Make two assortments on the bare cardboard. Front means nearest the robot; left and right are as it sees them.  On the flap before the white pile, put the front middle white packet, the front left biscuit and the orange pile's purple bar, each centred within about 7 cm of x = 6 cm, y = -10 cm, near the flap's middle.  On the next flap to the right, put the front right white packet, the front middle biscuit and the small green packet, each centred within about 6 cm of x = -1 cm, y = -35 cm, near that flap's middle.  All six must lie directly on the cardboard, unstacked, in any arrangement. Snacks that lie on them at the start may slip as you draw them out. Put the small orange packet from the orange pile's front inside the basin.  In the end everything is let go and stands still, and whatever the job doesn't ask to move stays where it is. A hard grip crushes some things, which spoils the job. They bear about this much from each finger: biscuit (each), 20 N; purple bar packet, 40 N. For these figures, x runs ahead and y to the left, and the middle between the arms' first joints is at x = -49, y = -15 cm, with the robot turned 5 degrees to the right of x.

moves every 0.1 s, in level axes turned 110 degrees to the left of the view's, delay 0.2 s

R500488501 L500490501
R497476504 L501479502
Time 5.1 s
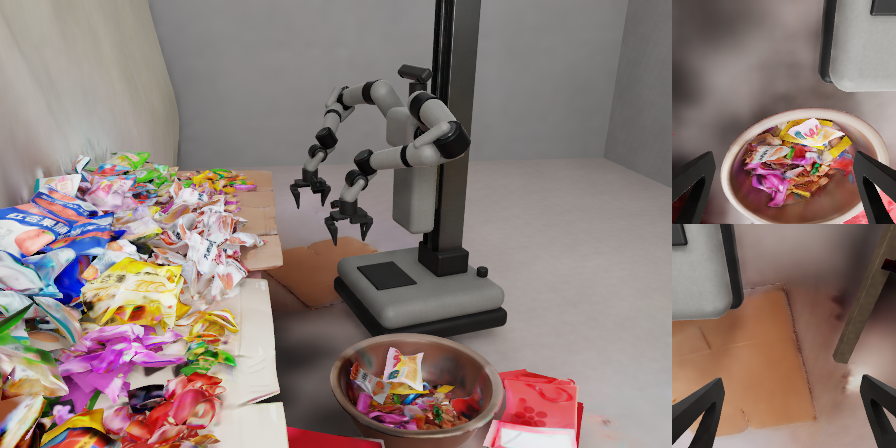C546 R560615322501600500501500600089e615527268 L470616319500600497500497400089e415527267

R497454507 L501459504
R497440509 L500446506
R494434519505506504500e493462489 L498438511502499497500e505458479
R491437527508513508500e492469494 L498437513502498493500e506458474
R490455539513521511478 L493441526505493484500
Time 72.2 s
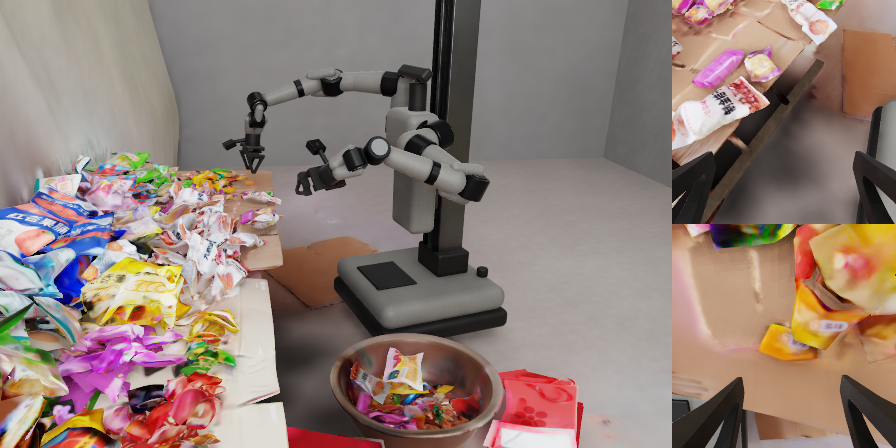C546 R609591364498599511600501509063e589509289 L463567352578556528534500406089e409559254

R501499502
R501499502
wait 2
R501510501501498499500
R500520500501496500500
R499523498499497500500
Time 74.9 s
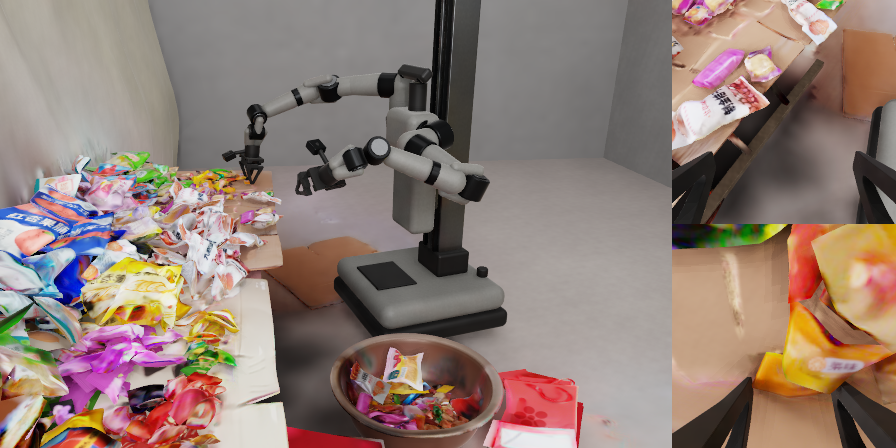C546 R610601366499599512599499511051e590514291 L463567352578556528534500406089e409559254

R496505498
R496505498
R496505498
R496505498
R496505498
R496505498
R494501489
R493496480
R481475480500498506500 L513499502503502498471
R475455488501498509500 L525498504506503497471
R459449500505496519500 L547494507512507495482
R445456506508493527500 L560488511517509493500
R437468503508491531506 L569487512519511492500
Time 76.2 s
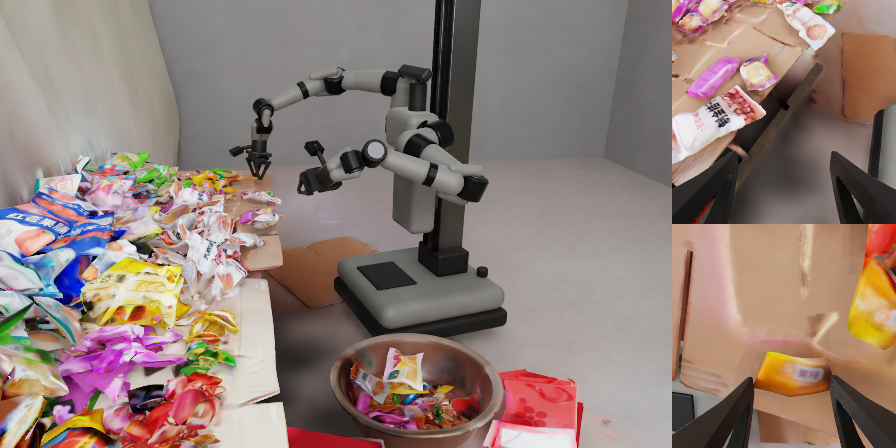C546 R598589362485598515598513517049e594507284 L473569354581552528530505405058e410560257

R437470503508492531500 L568484514520510492500
R438468504508492531500 L570481514521510491500
R437468504507492531500e513507495 L571479515521510490500
R440472503506492530500e512511499 L568482515519510490500e535526538
R443475502506492530500 L567482515519510490500e539523538
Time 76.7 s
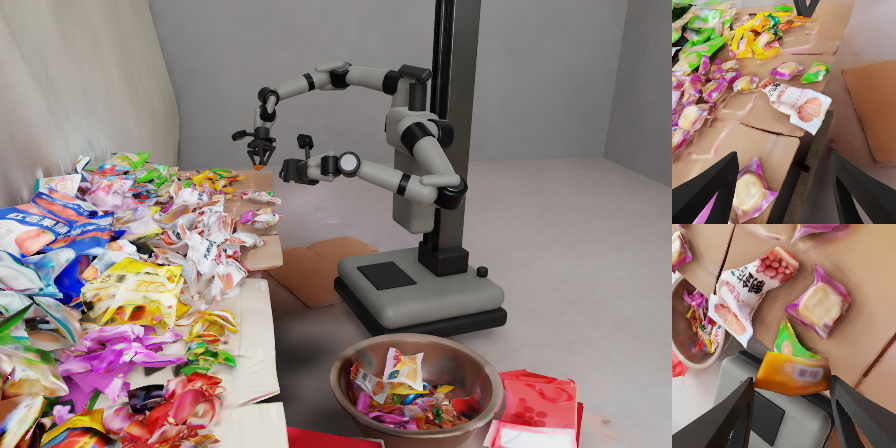C546 R564574364434573520574557536049e597504278 L508566359591532524514531406059e417566270

R458483500504494523500 L552484512515507493500
R469485500503496516500 L539486508511505494500
R485490500502498508500 L519491505507503497500
R494494499501499504500 L507495503503501498500
R499497499 L502497501
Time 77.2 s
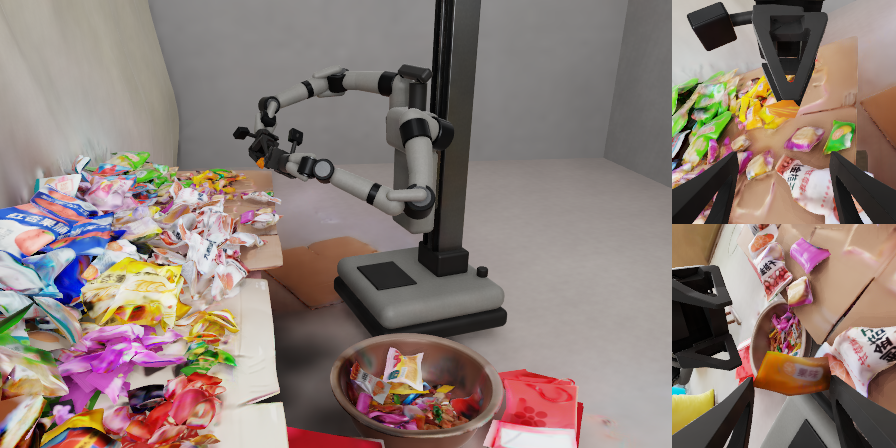C546 R545566365413546517548575546049e600509280 L529562363597518518507549413059e430574282

R499497499
R499497499
R500497499
R500497500
R501498500
hold
